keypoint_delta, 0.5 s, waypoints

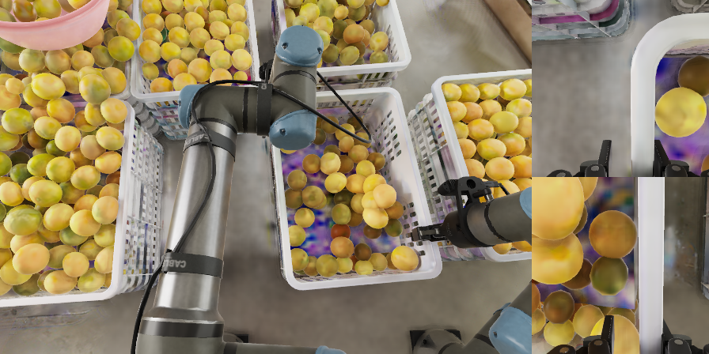R 375 699 70, -13 99 -1, 99 13 7, 35. L 19 698 335, -12 99 -1, 99 12 7, 35. Camera 958, 1 96 29, 100 -1 0

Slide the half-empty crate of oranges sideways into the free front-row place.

R497500498507501499499498498 L499499499494500500503501501
